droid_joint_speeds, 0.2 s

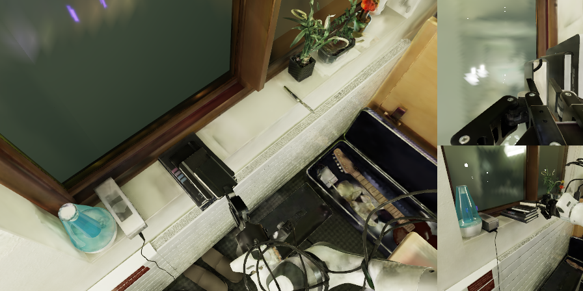R joints 36 -2 -9 -142 -128 117 61, 609 135 101, 95 -31 -1, -1 1 -100, 18. Camera 410 350 944, 34 -30 -89, -67 -74 0

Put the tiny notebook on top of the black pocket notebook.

[0.02, 0.08, 0.01, 0.02, 0.02, -0.04, 0.02, 1.00]
